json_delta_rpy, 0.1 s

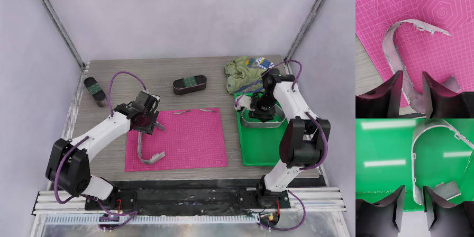R 320 -333 113, 6 13 -99, 100 -4 5, 30. L 279 164 99, 43 -8 -90, -30 -95 -6, 29. Camera -164 7 962, 49 2 -87, 0 -100 -3

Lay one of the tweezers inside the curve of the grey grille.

{"left": {"position": {"x": 10.6, "y": -10.5, "z": 0.0}, "rotation": {"roll": 0.3, "pitch": 0.3, "yaw": -4.1}}}
